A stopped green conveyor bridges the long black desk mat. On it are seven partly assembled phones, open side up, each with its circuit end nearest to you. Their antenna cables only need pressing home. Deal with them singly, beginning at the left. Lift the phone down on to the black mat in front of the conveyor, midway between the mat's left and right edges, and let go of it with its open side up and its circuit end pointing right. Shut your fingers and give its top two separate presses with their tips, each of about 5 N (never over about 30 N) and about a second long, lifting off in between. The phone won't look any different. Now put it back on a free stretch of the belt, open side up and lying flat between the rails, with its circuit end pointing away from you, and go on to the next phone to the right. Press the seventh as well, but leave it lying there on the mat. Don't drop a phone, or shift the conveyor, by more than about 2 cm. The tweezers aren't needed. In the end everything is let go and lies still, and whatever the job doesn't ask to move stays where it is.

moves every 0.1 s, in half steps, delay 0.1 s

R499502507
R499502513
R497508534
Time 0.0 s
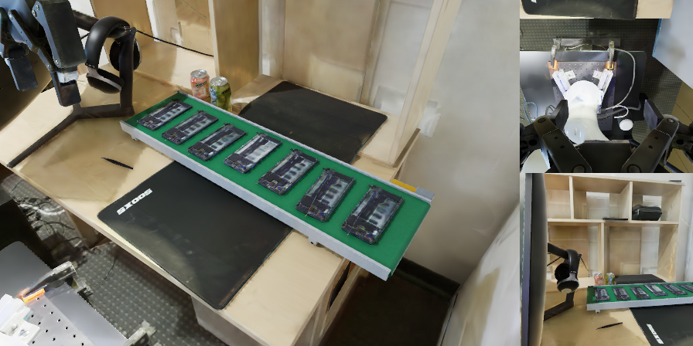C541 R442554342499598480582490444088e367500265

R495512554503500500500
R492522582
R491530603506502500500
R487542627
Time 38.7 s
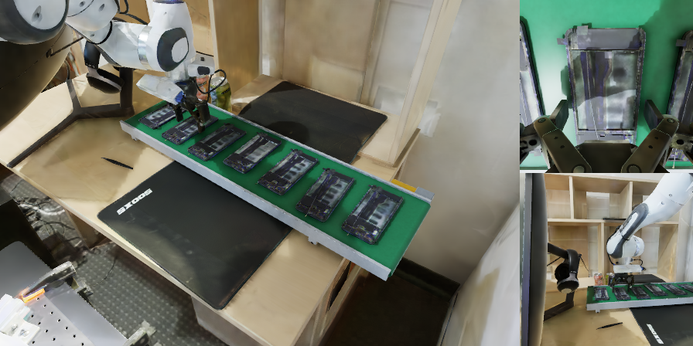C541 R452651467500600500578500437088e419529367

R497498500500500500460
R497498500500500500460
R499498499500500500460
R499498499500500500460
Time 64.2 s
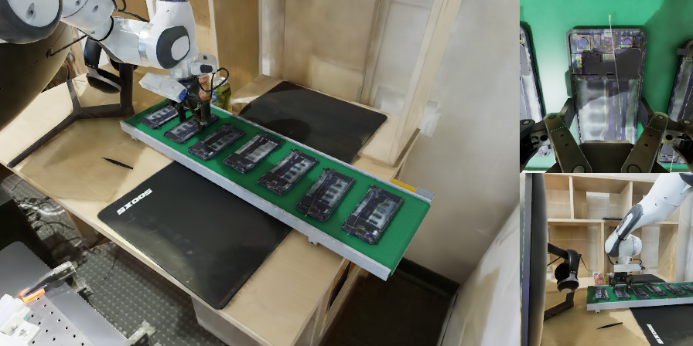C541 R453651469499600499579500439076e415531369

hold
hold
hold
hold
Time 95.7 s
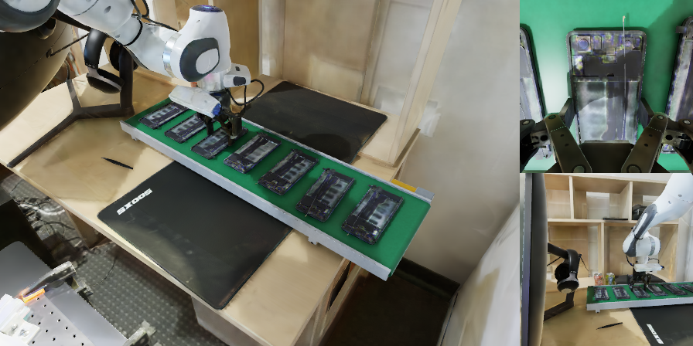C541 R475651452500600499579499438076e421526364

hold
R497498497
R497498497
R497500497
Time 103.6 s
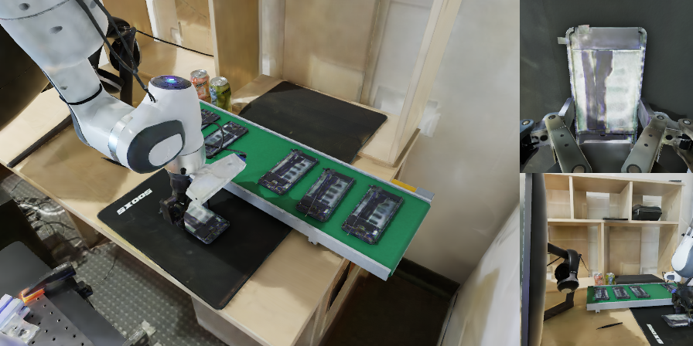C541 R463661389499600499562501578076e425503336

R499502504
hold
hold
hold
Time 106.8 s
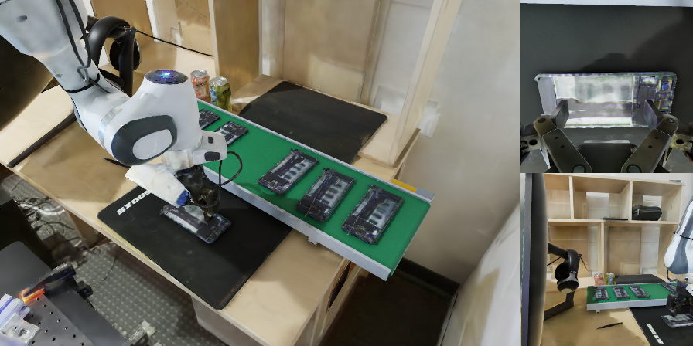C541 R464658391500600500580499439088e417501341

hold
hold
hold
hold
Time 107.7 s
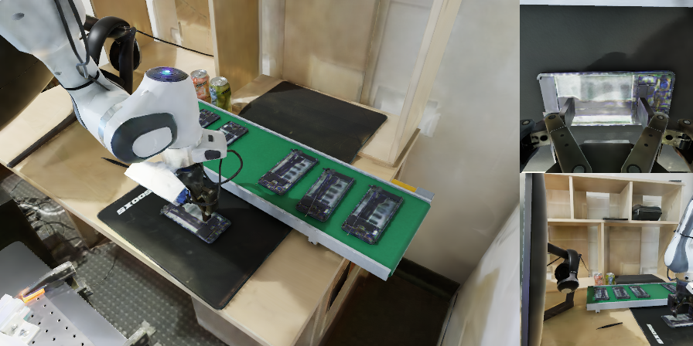C541 R464657391500600500579500439071e416501340

R500506500500498500460
R500508500500498500460
R500510500500500500460
R500510500500500500461
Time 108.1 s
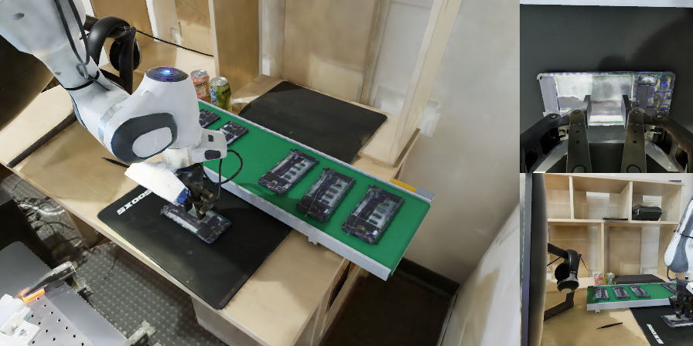C541 R464657391500600500580500439034e416501340

R500512500500500500470
R501514501500500500479
R500514500500500500489
R500512500
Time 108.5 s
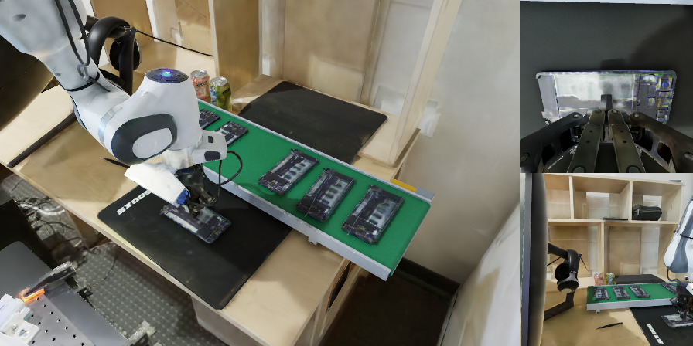C541 R464658390500600499580500440001e416501340

R500512500
R500510500
R500510500
R500512497
R500512497
R500512497
R500512497
R500512497
R500512497
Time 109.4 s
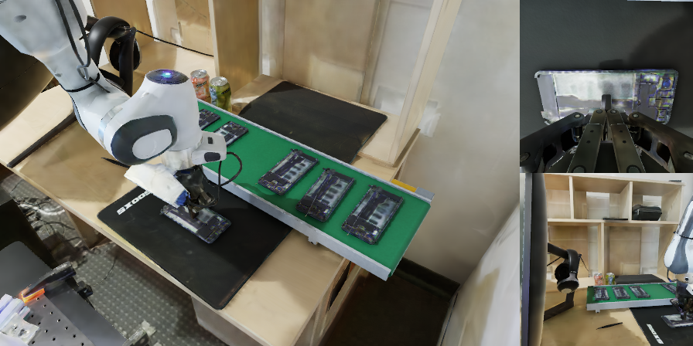C541 R463658390500600499580500439000e416501341

R500512497
R500512497
R500512497
R500510497
R500512497
R500512497
R500512497
R500510497
R501488501
R504466504
R504472504
R504478504
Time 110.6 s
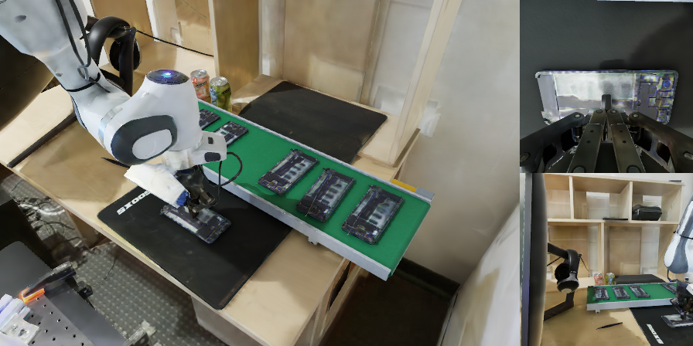C541 R464658390500600499580500439000e417501341

R503490500
R501500499
hold
hold
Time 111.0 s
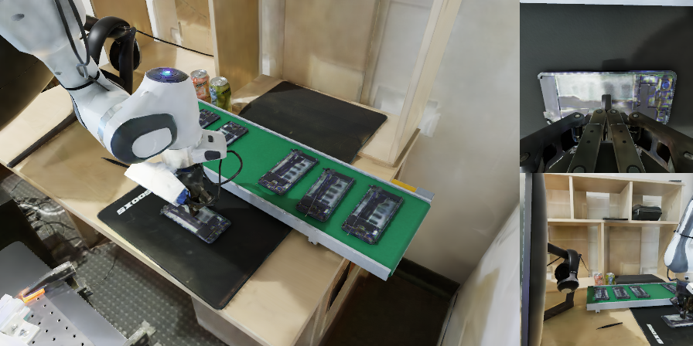C541 R464657391500600500580500439000e416501340

R504498501
R504496501
R504496501
R504496501
R504496501
R504496501
R504496501
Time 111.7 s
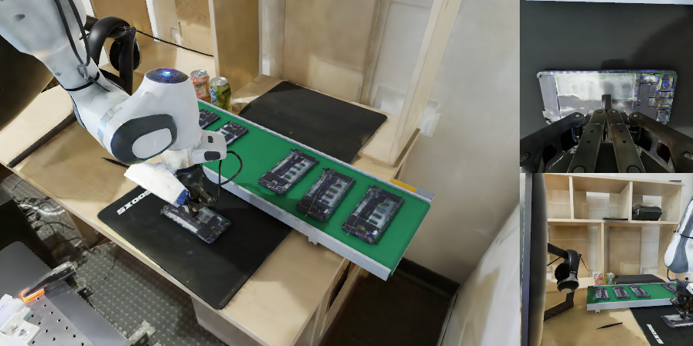C541 R464658390500600499580500440000e416501340

R503496503
hold
hold
hold
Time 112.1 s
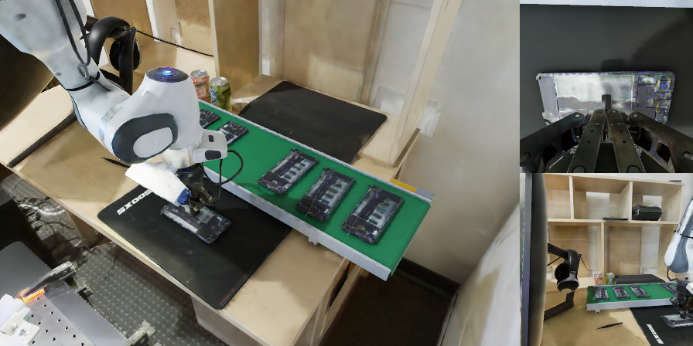C541 R464657391500600500580500440000e416501340

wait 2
R497504500
R497508500
R499510499
R499512499
R497512497
R496514496
R496514496
R494514494
R494514494
R493514493
R494514494
R494512494
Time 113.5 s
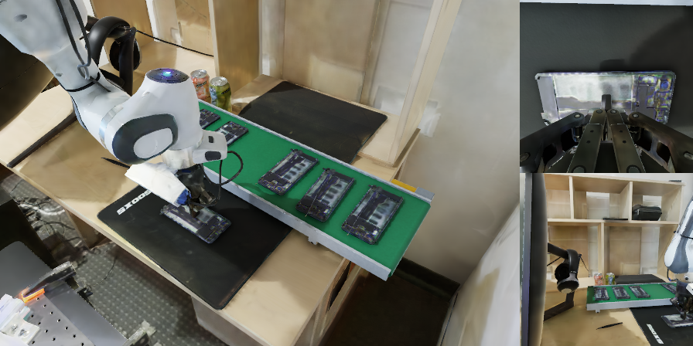C541 R464658390500600499580499439000e417501341

R496512496
R496512496
R496512496
R496510499
R496510499
R496510499
R496508499
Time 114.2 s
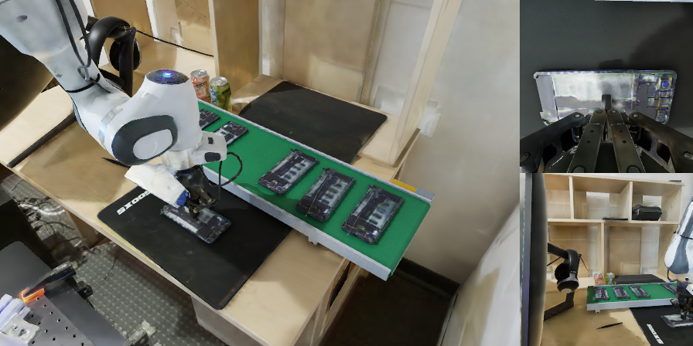C541 R464658390500600499579499439000e417501341

R496508499
R496508499
R496508499
R496508499
R496508499
R496508499
R500488503
R501466507
R501472507
R501478504
R500488503
R500498500
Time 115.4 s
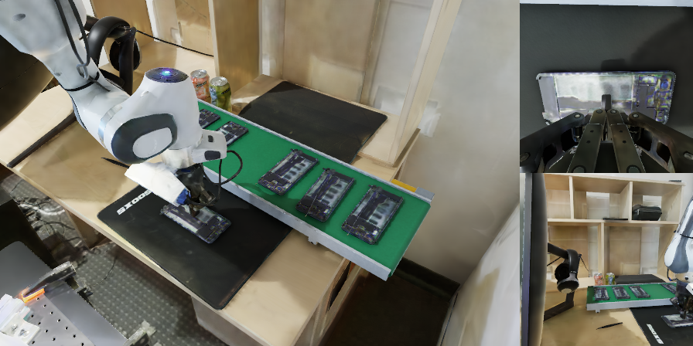C541 R464657391500600500580500439000e416501340

hold
hold
hold
R500496503
R500496503
R500496503
R500496503
R500496503
R500496503
R500496503
R500496503
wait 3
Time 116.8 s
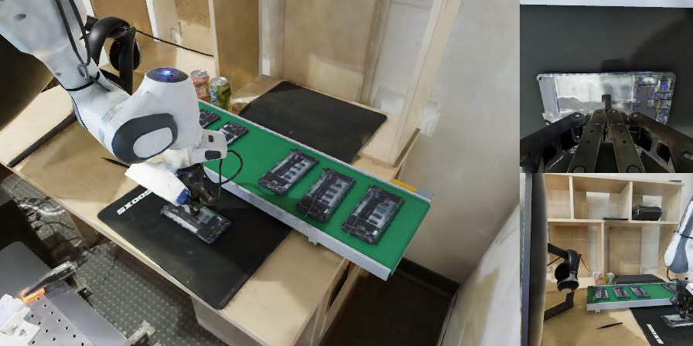C541 R464657391500600499580500439000e416501340

hold
hold
hold
R500496497500526500540
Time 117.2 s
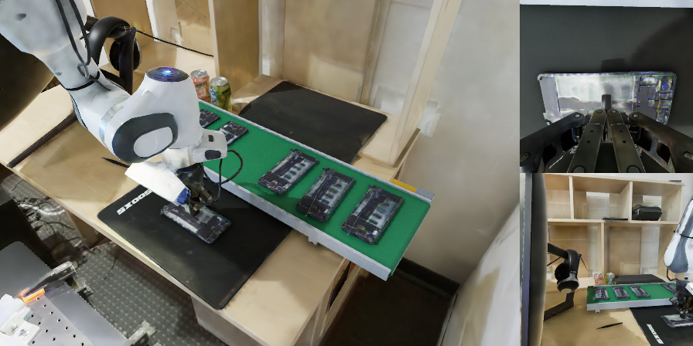C541 R464657391500600499580500439000e416501340

R499494496501550499540
R497496494501590499540
R494498492501620499540
R493504490500638500540
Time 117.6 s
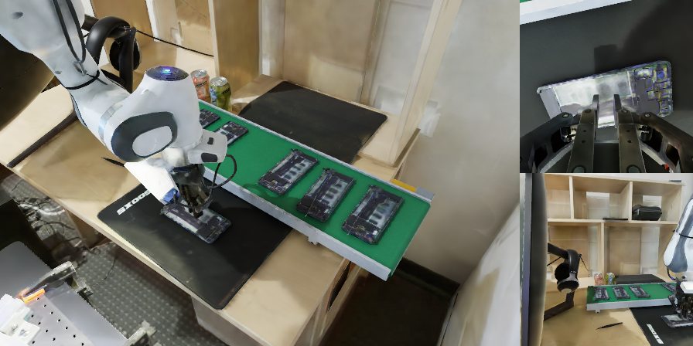C541 R464657391500600500559499419024e415501341

R493508490500648500540
R496514490500650500540
R501520490499650499540
R506526489499626499533
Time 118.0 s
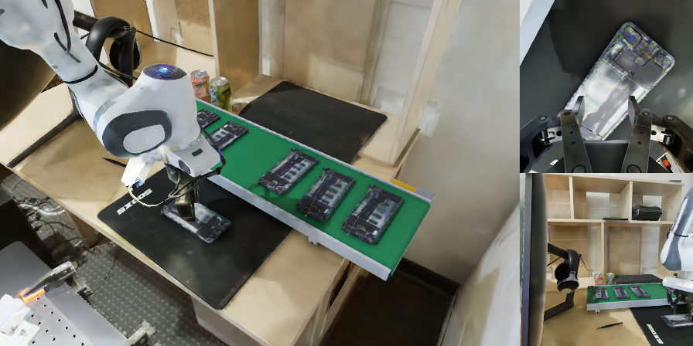C541 R463656391499600500489500401059e411501343

R508530489497604497525
R510532490497566497516
R514530491497538497507
R517528494497520497500
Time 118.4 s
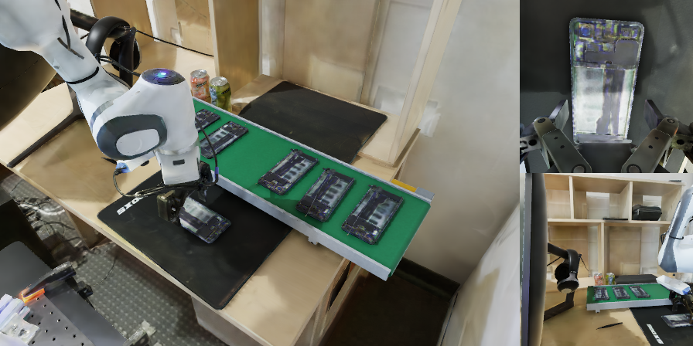C541 R462658390498600500444499417088e408502345

R518524496499512496500
R517520497499508496500
R516518498500506497500
R516516498
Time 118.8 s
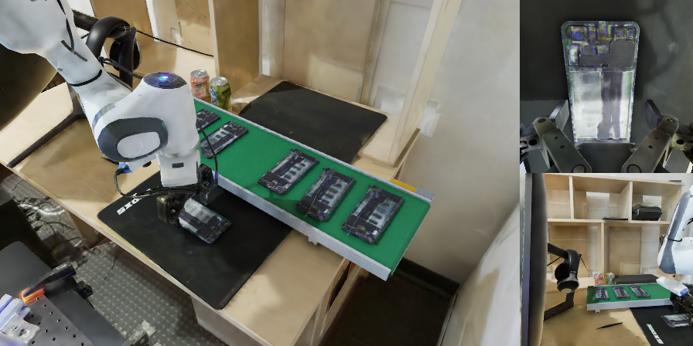C541 R462660390498600500440499420088e408503347

R514516497
R514516497
R514514497
R513510498
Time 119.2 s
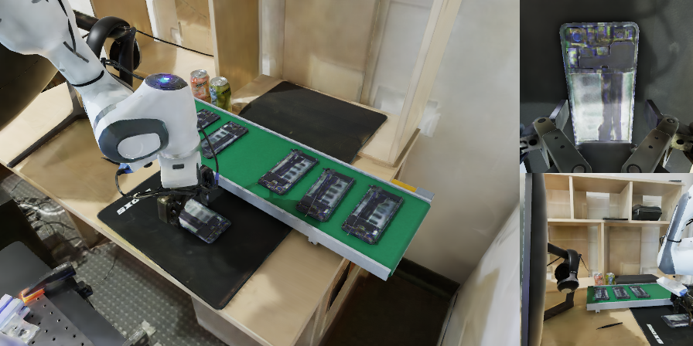C541 R462661390498600500439499421088e408504348

R511506500
R506502500
hold
hold
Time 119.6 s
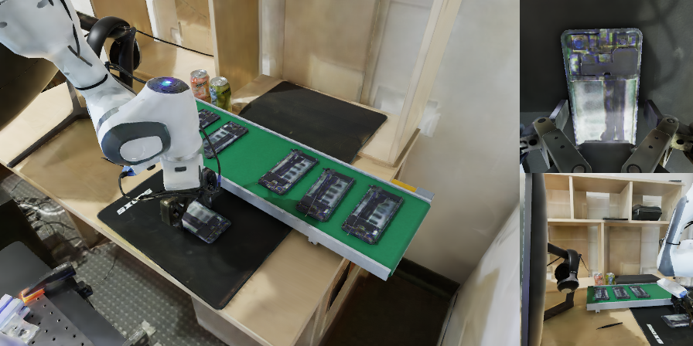C541 R464662389500600499438499421088e409505349

R499496501
R497496500
R497496500
R497496500
R497496500
R497496500
R497496500
R497496500
R499496499500500500460
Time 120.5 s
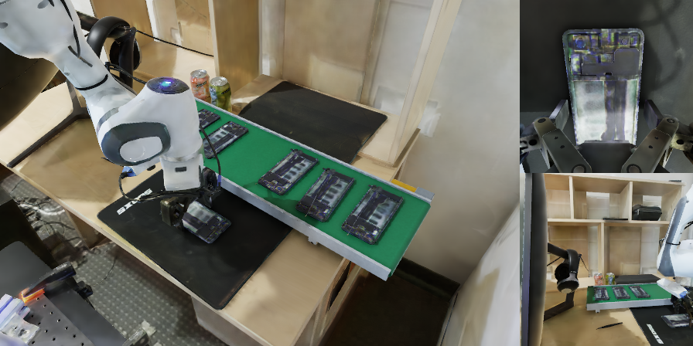C541 R464662390500600500439500421088e409505349

R499496499500500500460
R499496499500500500460
R499498499500500500460
R497498497500500500460
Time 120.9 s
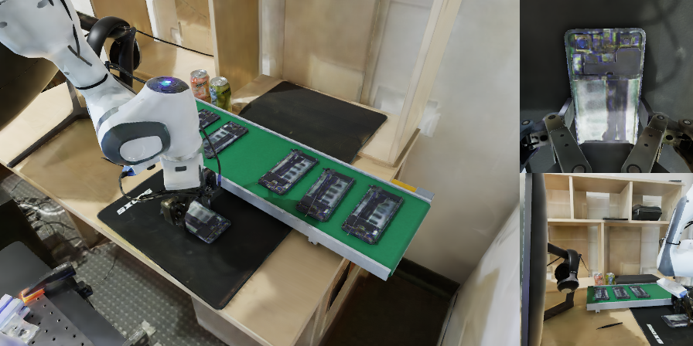C541 R464662390500600500439500421076e409505349

R497498497500500500460
R497484497
R497468497
R503438503500494500490
R506412508497488500490
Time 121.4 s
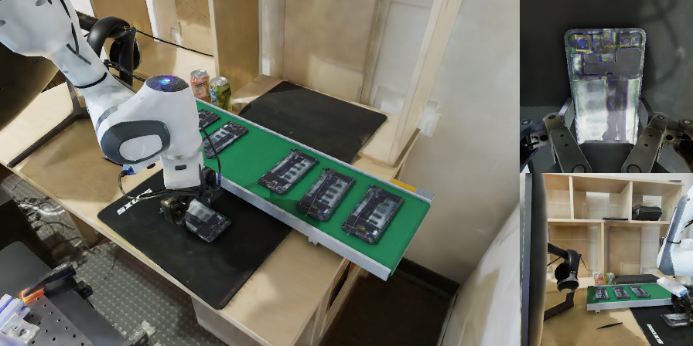C541 R465660390500600500439501420076e408504348

R513400527497472503490
R517398542499456504490
R536426566499434504490
R556452583497416503490
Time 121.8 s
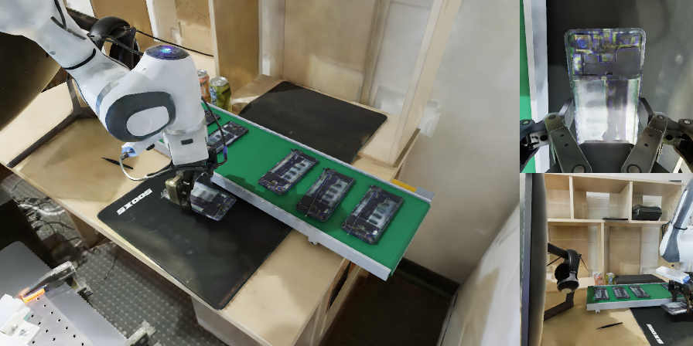C541 R468647395501600502454502411076e407499341

R574480596494402500490
R586502604492394500490
R593518611490390499490
R596528614489388497490
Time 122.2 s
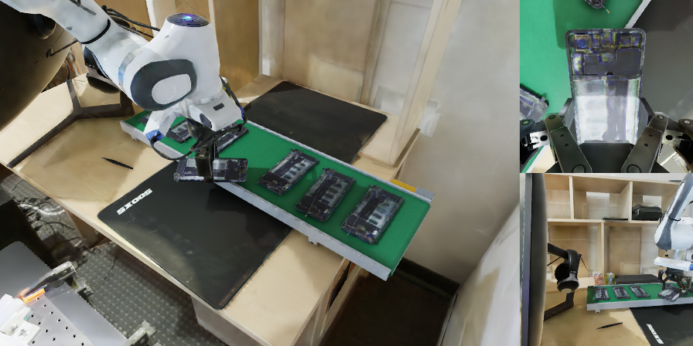C541 R476639409500600505501505400076e411500341

R594534615489390497490
R590536614489392497490
R579542600490406499490
R569548587489420500490
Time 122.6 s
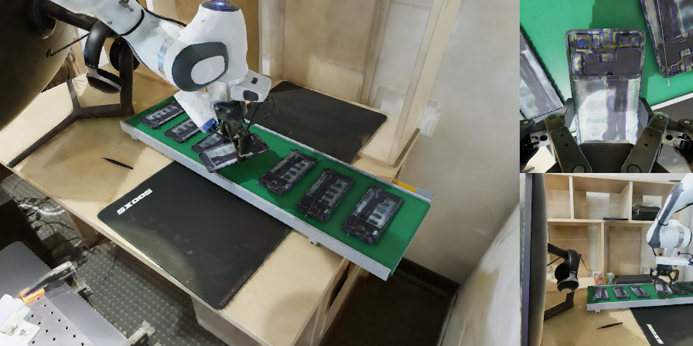C541 R488639425501600504554503416076e418509350

R553554563490442501490
R539558546490460501490
R523556528492476500490
R513552515492486500490
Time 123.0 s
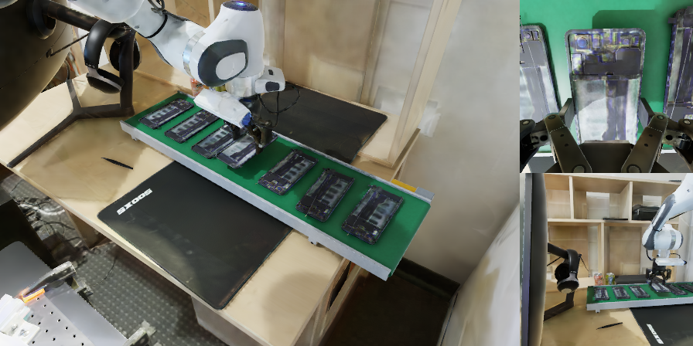C541 R495643434500600504575502434076e425517355

R506542508492492500490
R506536506493494501490
R506530506493496501490
R507530504493496501490
